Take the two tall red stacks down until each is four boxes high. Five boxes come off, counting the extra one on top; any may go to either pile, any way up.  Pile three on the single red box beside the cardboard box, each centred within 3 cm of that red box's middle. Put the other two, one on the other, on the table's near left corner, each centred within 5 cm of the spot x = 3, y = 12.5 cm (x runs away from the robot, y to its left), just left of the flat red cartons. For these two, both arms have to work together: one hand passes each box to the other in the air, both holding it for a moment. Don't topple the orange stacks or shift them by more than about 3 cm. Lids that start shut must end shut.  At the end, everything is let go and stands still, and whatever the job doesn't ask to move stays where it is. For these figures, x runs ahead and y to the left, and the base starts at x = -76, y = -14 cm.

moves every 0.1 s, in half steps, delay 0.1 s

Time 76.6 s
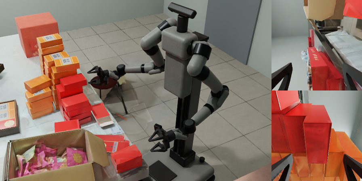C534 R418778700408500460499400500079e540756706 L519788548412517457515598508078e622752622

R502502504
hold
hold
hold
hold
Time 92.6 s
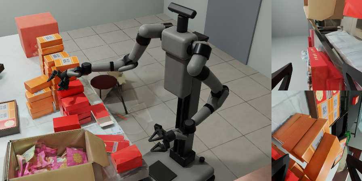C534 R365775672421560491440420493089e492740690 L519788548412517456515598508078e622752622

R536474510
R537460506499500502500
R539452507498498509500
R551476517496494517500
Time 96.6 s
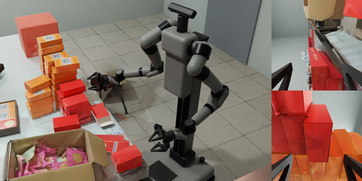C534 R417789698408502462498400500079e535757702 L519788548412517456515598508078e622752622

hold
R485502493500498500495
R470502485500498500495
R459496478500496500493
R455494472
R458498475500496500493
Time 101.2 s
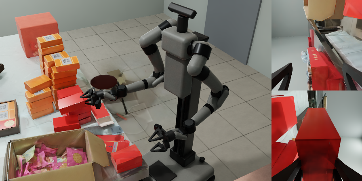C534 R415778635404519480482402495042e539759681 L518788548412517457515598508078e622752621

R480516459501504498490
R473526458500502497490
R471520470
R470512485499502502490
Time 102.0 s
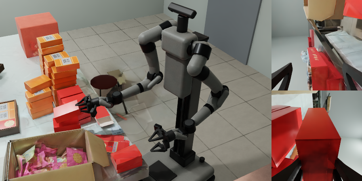C534 R409786626404522482479403493042e530758673 L518788548412517457515598508078e622752621

R484506497
R484506500
R484502497499502502490
R486502498
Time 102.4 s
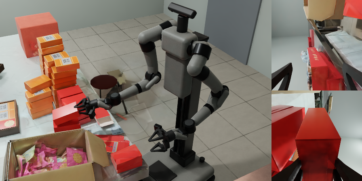C534 R407789625405524482477403493042e527757672 L518788548412517457515598508078e622752621

R489500498
R490496502
R492494503
R493494502
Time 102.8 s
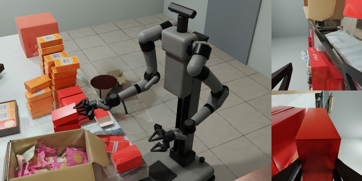C534 R406790625405524482477403492042e526756671 L518788548412517457515598508078e622752621

R493494502
R495494503
R495494503
R496494502
R497496500
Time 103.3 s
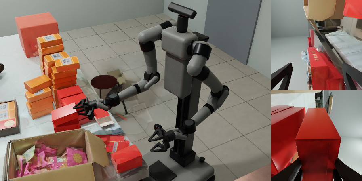C534 R405790625404524483477403493042e525756671 L518788548412517457515598508078e622752621

hold
hold
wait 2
R499514502
R499526502
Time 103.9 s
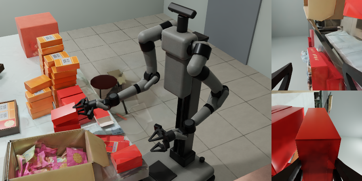C534 R405789625404523483478403494041e525756671 L518788548412517457515598508078e622752621

R500534503
R502540501
R500522500501498498519
R500504497501498498519
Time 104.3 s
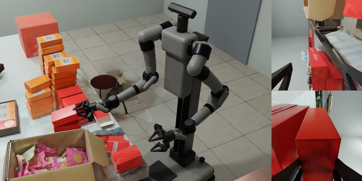C534 R405794626404522483479402494042e523756670 L518788548412517457515598508078e622752621

R495504496506498481528
R494512495510498467514
R492510491513498464517
R493512489514498462511
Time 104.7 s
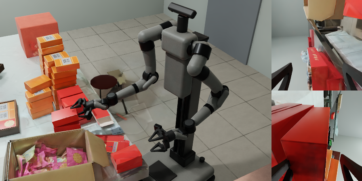C534 R403794626408537484464407492072e523755670 L518788548412517457515598508078e622752621

R498508490511498465516
R500504494512498468511
R523508501508498481506e504506520
R542506507505498494500
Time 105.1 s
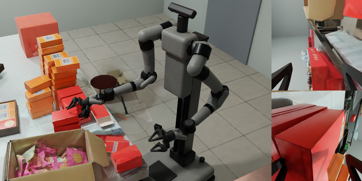C534 R402794625419557487444418486089e521755670 L518788548412517457515598508078e622752621

R555512513
R561528524505498494500
R563522528504498495500
R565516532
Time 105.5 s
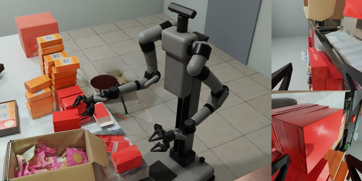C534 R411792628419557486445418486089e529758676 L518788548412517457515598508078e622752621

R564518533505500497500
R556522530507500495500
R547520522504498495500
R531516513
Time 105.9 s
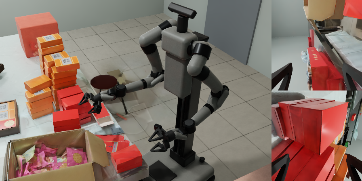C534 R420792634419557487445418485089e537759682 L518788548412517457515598508078e622752621

R528516508
R527514505
R528514508
R526516509504498495500
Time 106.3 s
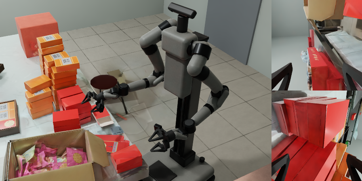C534 R423792636419557486445418486089e541759684 L518788548412517457515598508078e622752621

R525516505
R523514504
R525516505
R522516505
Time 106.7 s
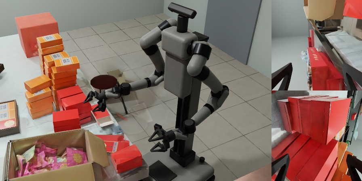C534 R426792637419557486445418485089e543759686 L518788548412517457515598508078e622752621

R516516503
R511514499
R510512498
R510514498
R510514498
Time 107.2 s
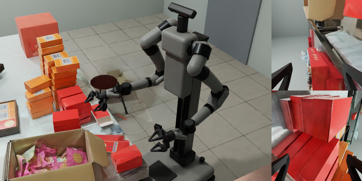C534 R427792638419557486445418485089e545759687 L518788548412517457515598508078e622752621

R508512499
R504508501
R503506500e495502509
R502504501
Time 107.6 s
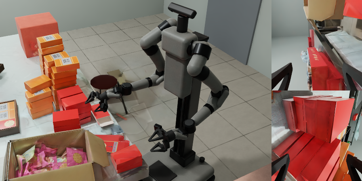C534 R428793638420558487444419484089e545759687 L518788548412517457515598508078e622752621

hold
hold
hold
hold
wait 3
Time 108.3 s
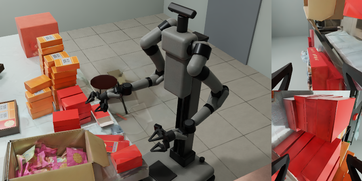C534 R428793638420558487444419483089e545759688 L518788548412517457515598508078e622752621

hold
hold
hold
hold
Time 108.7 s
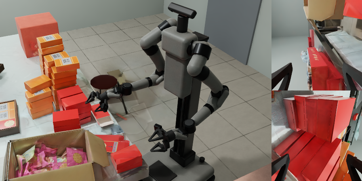C534 R428793638420558487444419483089e544759688 L518788548412517457515598508078e622752621

hold
hold
hold
hold
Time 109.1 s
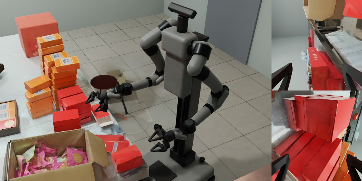C534 R428793638420558487444419483089e544759688 L518788548412517457515598508078e622752621

done
